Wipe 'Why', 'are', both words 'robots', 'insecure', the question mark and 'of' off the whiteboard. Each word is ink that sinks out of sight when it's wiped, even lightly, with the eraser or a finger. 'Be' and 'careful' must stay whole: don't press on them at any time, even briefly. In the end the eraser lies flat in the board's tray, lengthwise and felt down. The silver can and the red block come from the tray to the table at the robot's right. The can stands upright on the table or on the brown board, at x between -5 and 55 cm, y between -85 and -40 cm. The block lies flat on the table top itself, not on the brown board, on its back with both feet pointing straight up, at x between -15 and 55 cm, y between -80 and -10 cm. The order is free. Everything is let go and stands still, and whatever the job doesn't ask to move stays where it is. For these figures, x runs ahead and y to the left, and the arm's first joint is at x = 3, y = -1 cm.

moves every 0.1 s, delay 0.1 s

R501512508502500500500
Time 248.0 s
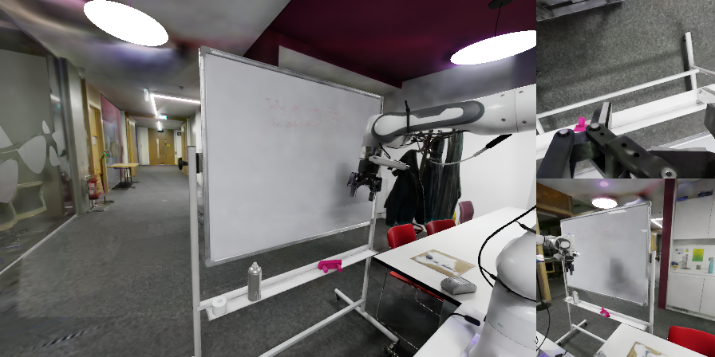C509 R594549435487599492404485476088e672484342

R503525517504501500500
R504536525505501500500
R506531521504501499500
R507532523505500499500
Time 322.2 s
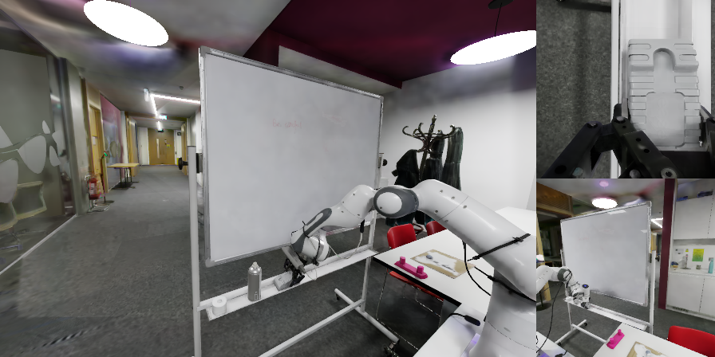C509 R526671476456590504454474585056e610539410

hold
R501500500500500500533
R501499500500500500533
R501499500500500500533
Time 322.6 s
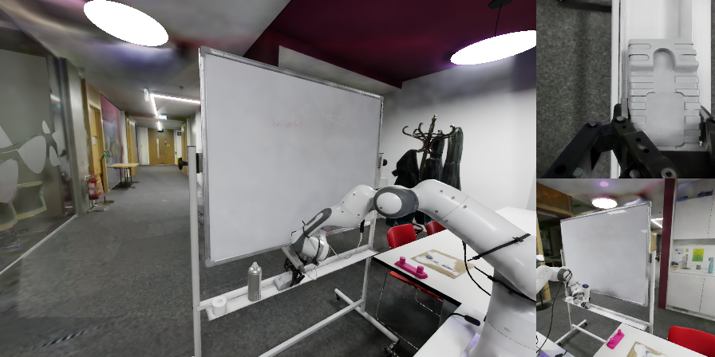C509 R526671476456590504454474585064e610539410

R501498499500500500524
R501498499500500500514
R501497498500500500505
R503476492
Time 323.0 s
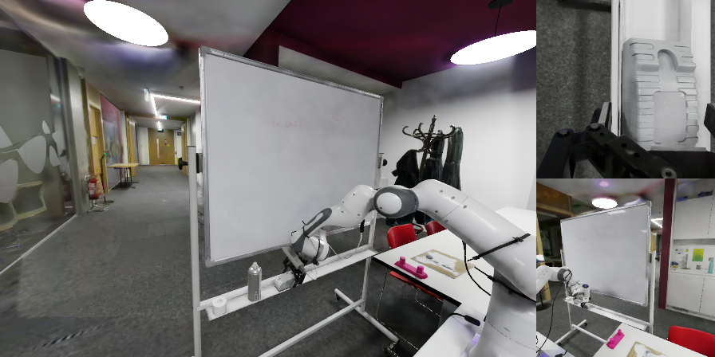C509 R526671476456590504454474585088e610538410

R506454486500499500500
R511441470504493498500
R517435454508488496500
R517443447512483493500
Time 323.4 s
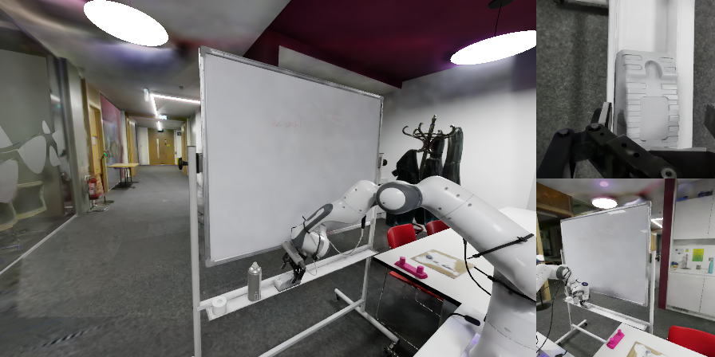C509 R525660473456589505450471581088e611531406

R516453448515481491500
R512463457517479490500
R508469465517479491500
R503473473518479491500
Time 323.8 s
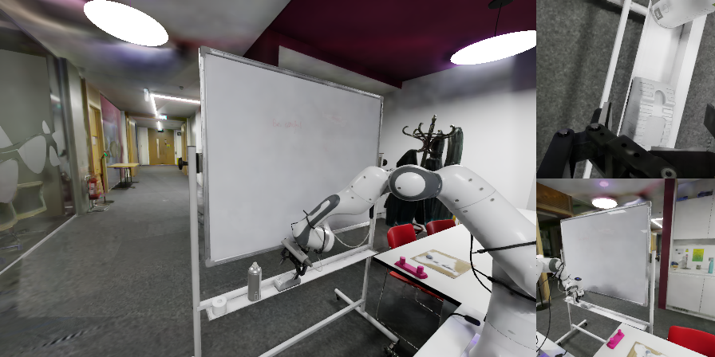C509 R524649462460591508434465567088e611519396

R500475479518479492500
R496476482518478492500
R493476483518478493500
R491477485518478493500
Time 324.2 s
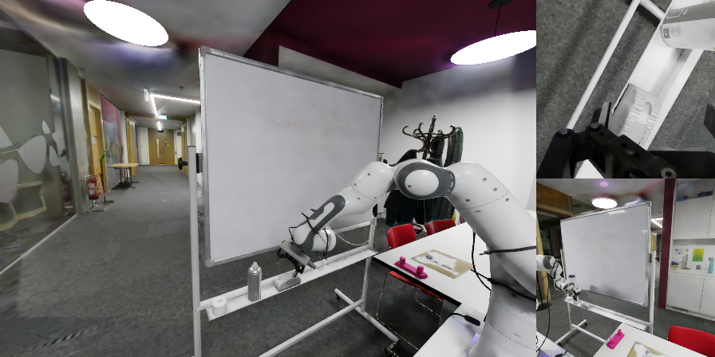C509 R520643456465592515419462545088e609515387

R490479485518478493500
R489481486518478493500
R488482487518478493500
R487484488518478493500
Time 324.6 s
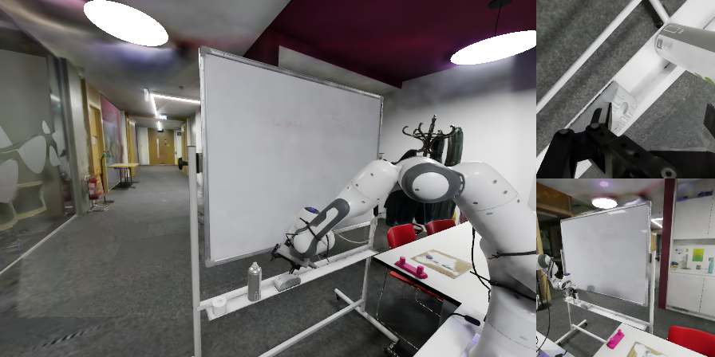C509 R514638452468592524408464516088e606514379

R485485489517478494500
R484488491517478494500
R482490492518477494500
R480492494518477494500
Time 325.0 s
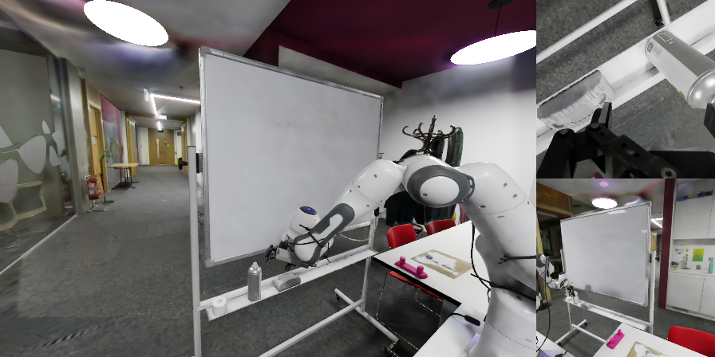C509 R509634449468590531405469493088e604514373

R478494494518477494500
R476495494518477494500
R475495495518477494500
R481497498514483496500
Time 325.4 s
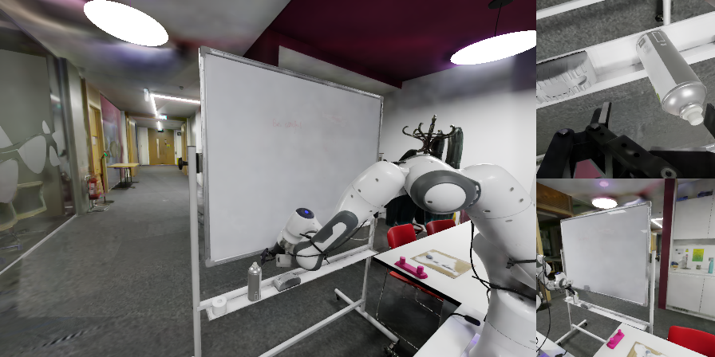C509 R503631446467586539409481465088e601515368

R482498498513484496500
R483498499512485497500
R483498499511485497500
R486498499509489498500
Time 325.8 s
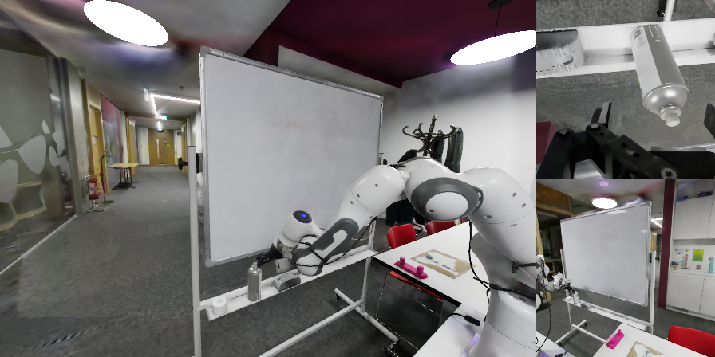C509 R498630446465583543414489450088e599518365

R488499499508490498500
R488499498508490499500
R487499497508489499500
R487499497508489498500
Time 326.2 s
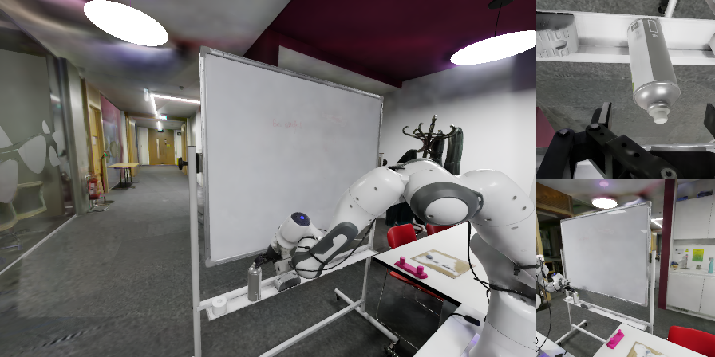C509 R495630445463581545418495443088e598519364

R487499497508489498500
R490499498506492499500
R493500499504494500500
R495500500503496501500
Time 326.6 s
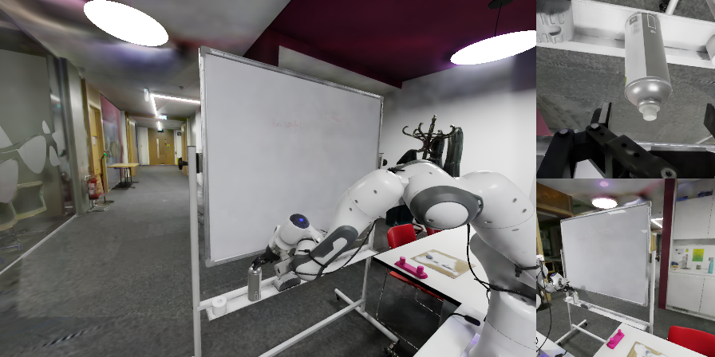C509 R493629445462580547422500437088e597521363

R496500500502497501500
R496500499502497501500
R497500499502497501500
R497501499
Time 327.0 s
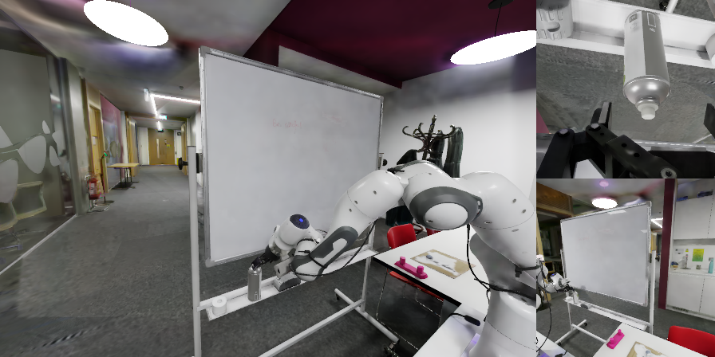C509 R493629445461579547423500436088e597521363

hold
hold
hold
hold
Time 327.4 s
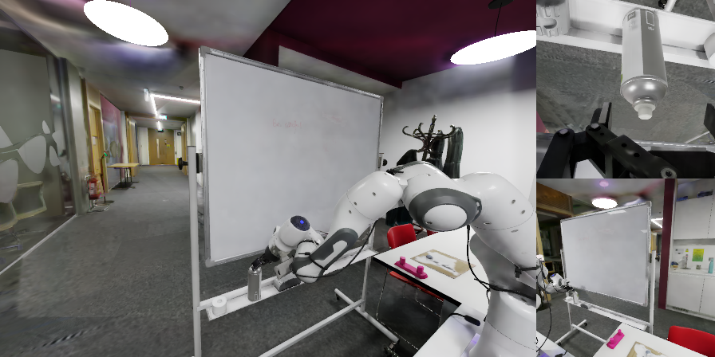C509 R492630445460579547424501435088e596522363

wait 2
R496511508
R492523515
R490527518
R485534520
R483534519
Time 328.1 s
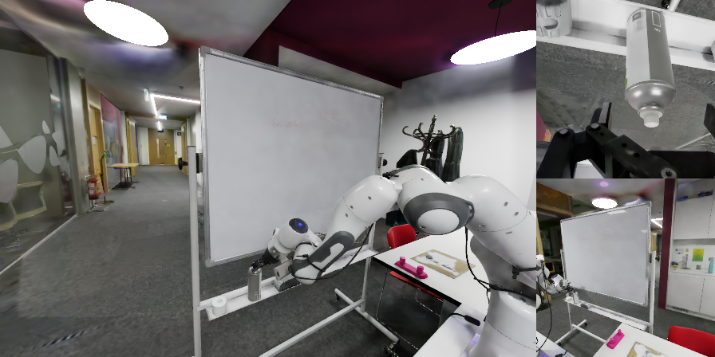C509 R491635449461579548424502435088e594526366

R483527515
R483524513
R483520510
R484517509
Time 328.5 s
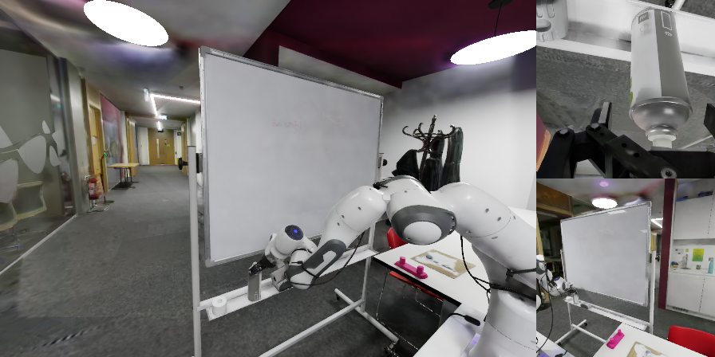C509 R488643453461579548424503435088e591534370

R487513506
R489512505497501501500
R491511504497502501500
R492511504497502501500
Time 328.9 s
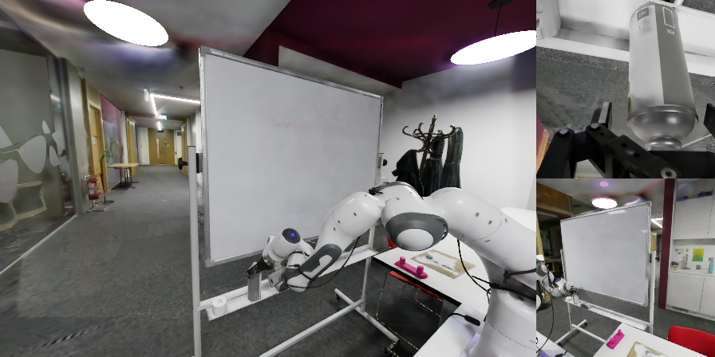C509 R486646455460578548424502434088e590539372

R492511504497502500500
R493512504497501500500
R493512504497501500500
R494510503497501500500
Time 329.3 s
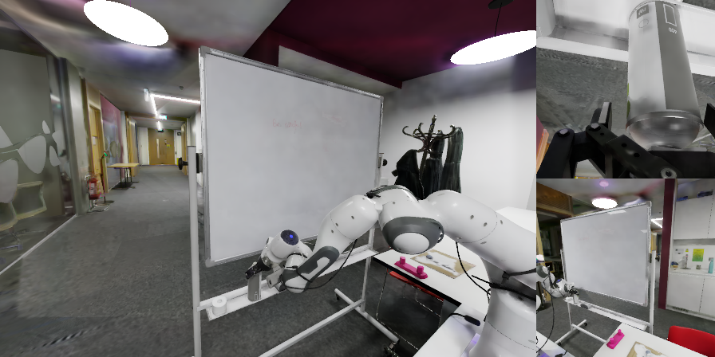C509 R485648457460578548425502434088e589541373

R495508501497502500500
R496505499497502500500
R497504498497502500500
R498503498497502499500
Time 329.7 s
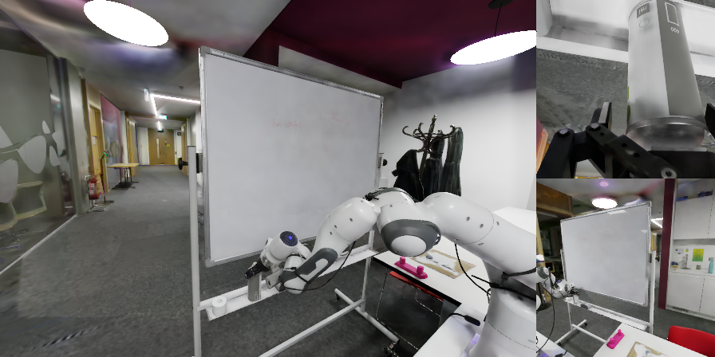C509 R484649458460578548425502434088e589543374

R499503498497502499500
R499503498
R499502499
hold
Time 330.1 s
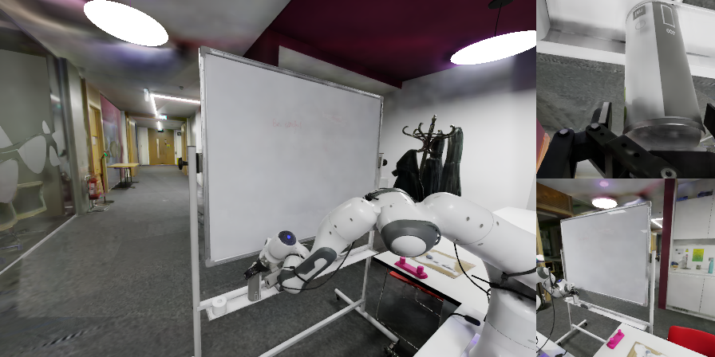C509 R483650457461579547423501436088e589543374

hold
hold
hold
hold
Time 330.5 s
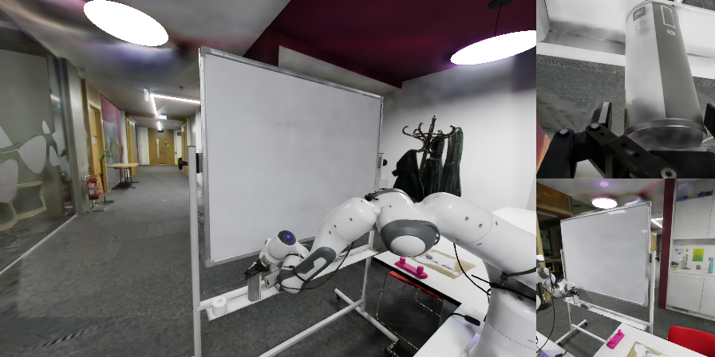C509 R483650457461579547423500436088e589544375

hold
R500500499500500500460
R500500500500500500460
R500500500500500500460
R500500500500500500460
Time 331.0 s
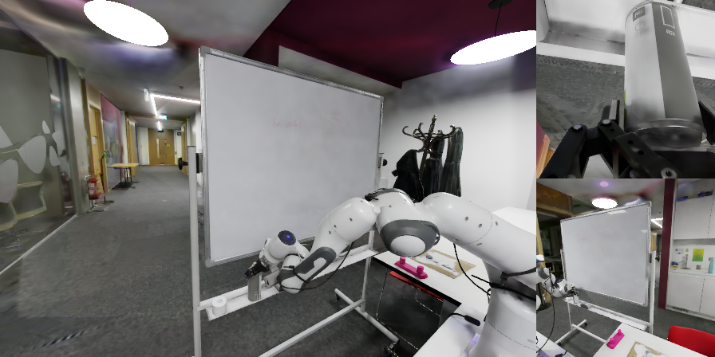C509 R483650457461579547423500436067e589544375

R500500500500500500460
R500500500500500500460
R500500500500500500460
hold
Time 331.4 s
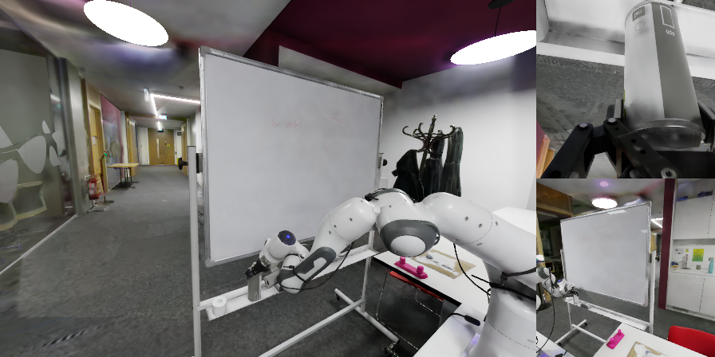C509 R483650457461579547423500436067e589542374

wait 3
R512482494
R524463489
R537457485
R547454482
R555457479500501500490
R549467481
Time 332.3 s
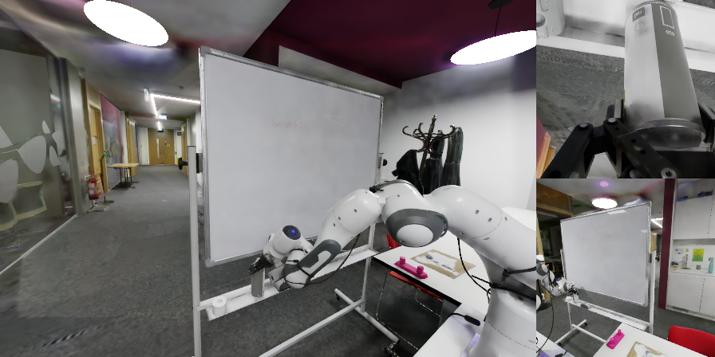C509 R490641455461579547424501436067e592534371

R553473485499504500490
R555475490499505501490
R559475494500507501490
R549477494500506501490
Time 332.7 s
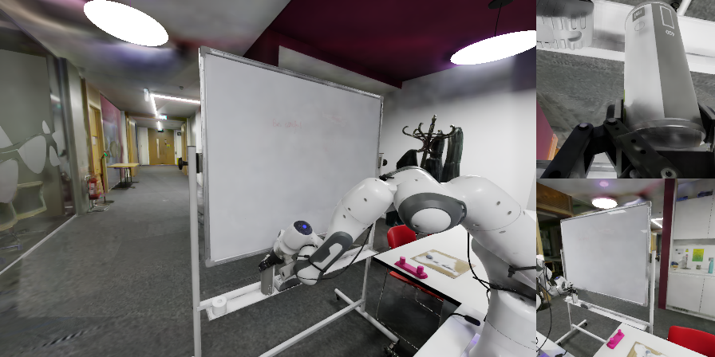C509 R502637454464579549421502439067e596524367

R550478496500507502490
R551479498499509502490
R555479501500511503490
R546481500500509503490
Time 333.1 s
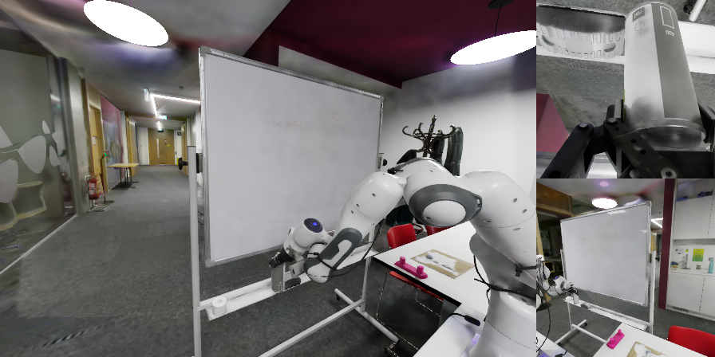C509 R515634455469580552417503444067e599518363

R547481499499510504490
R548482500499510504490
R553481502499512504490
R544482500499510504490
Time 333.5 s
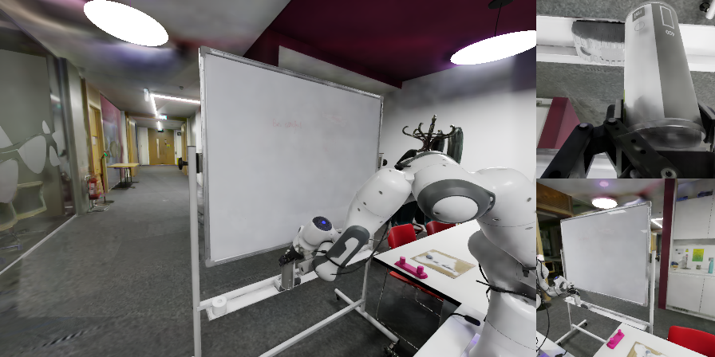C509 R527632458473580554413504451067e601515359

R545481499499510504490
R546481499499511504490
R552481501500512505490
R543483499500510505490
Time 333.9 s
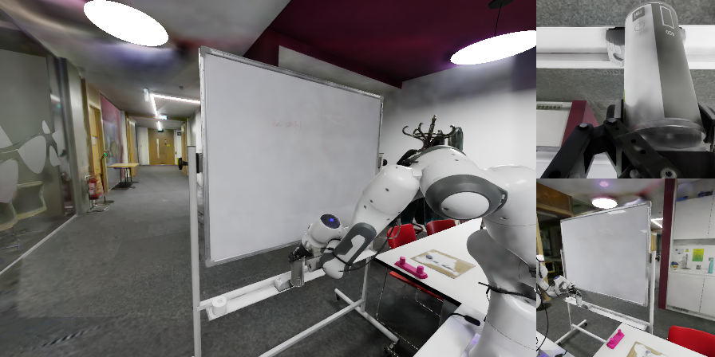C509 R539630460479579557409504460067e603511357

R544483499499510505490
R546483500499510505490
R550482502499511505490
R542484500499510505490
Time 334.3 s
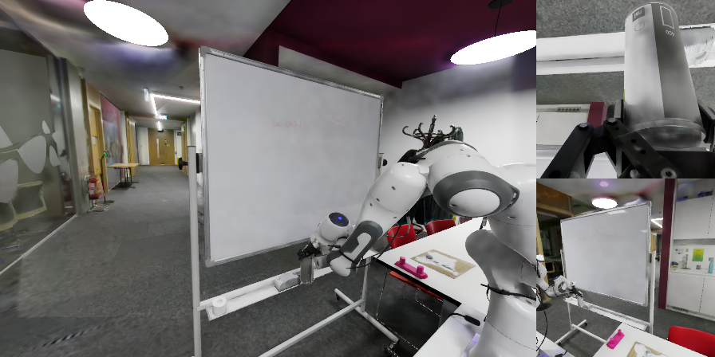C509 R551628463484579559405505468067e606509354

R542484499499510505490
R544484499500510505490
R549484501500511505490
R540486499500509504490
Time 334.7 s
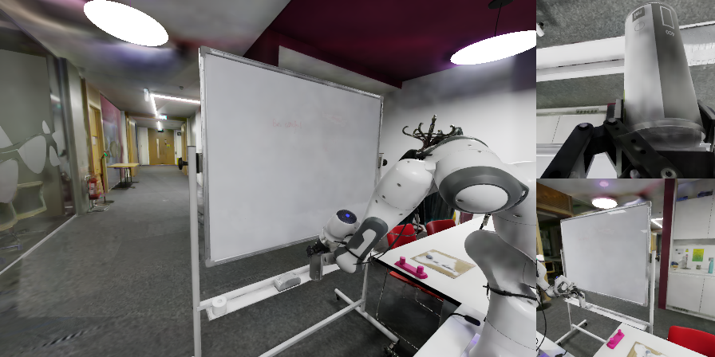C509 R563625465489579560403505477067e608506352

R541486499499510505490
R543486500499510505490
R548486501499512505490
R540488499499510505490
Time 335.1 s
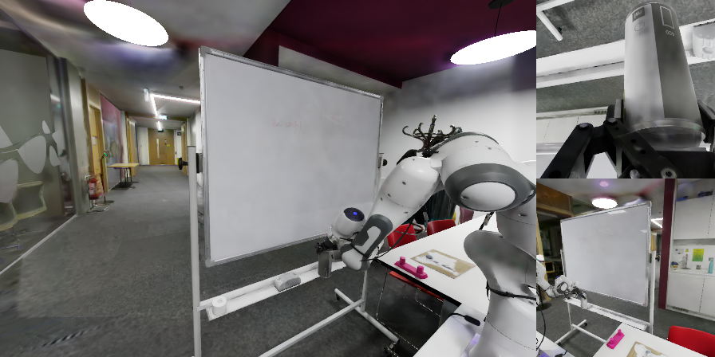C509 R575623468495578562401504486067e610504351

R541489499499510504490
R543490499499510504490
R548490501499511504490
R540492499499509504490
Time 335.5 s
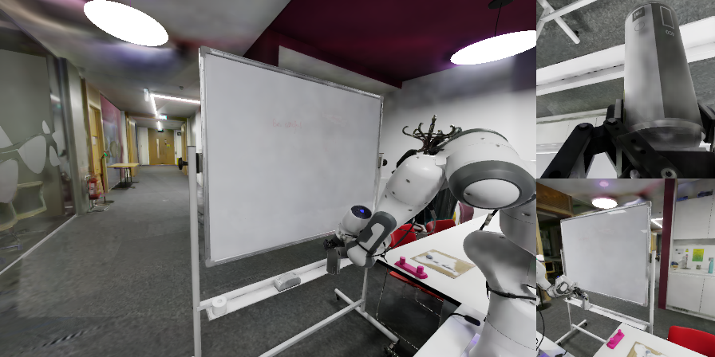C509 R587621470500578563400504495067e612503350

R541492499498509504490
R542491500498510504490
R547490501499511504490
R538492499499508504490
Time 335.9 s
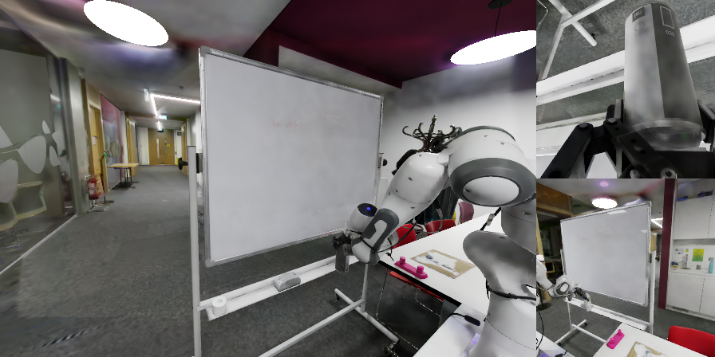C509 R599619472506578562400503505067e614501350

R540493499499508503490
R542493500499509503490
R547493502499510503490
R538494501499508503490
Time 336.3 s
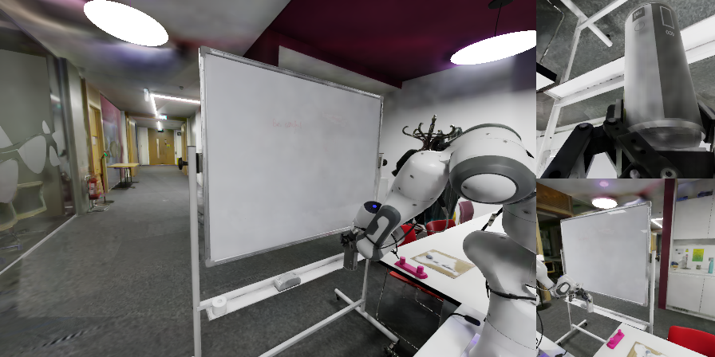C509 R611617474511578562401503514067e615500350

R540494501499508503490
R542494502499509503490
R548494504499510503490
R539495503499508503490
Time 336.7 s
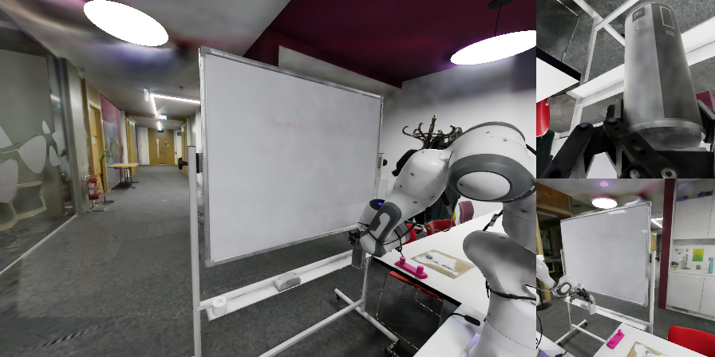C509 R622615476517578560403503523067e616499352

R541496504499509503490
R543496505499509503490
R549495506500510503490
R541496504500509503490
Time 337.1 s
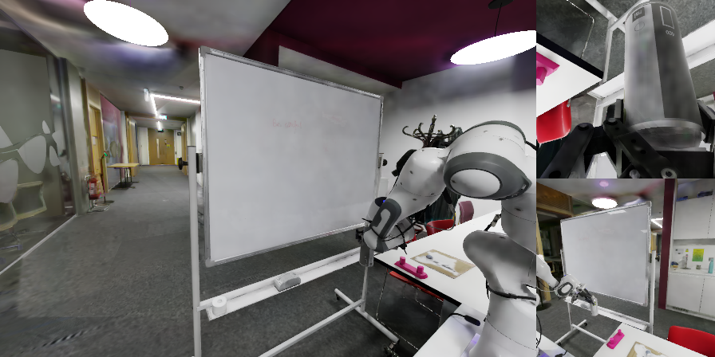C509 R634614478522578558405503531067e617499354

R542496504500509503490
R543496505500509503490
R548495506500510503490
R540496505500509503490
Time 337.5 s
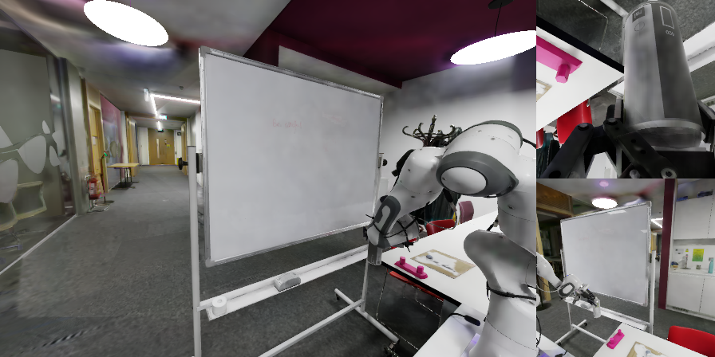C509 R644613480526578557408503538067e618498357

R541496505500509503490
R542496506500510503490
R547495508501511503490
R538495508501509503490
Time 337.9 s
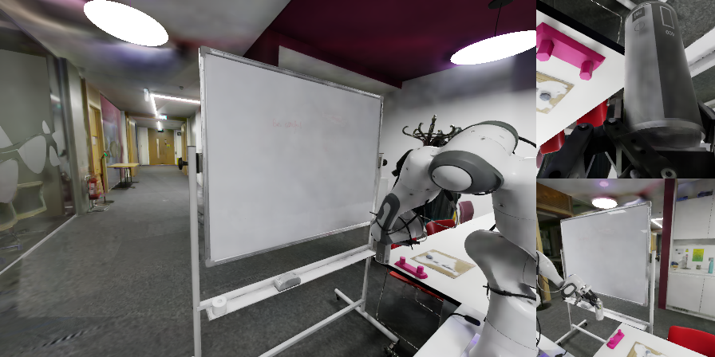C509 R658612482532578553412503548067e618498362

R539494509501509503490
R540494510501509503490
R545494511501510503490
R537495509501508503490
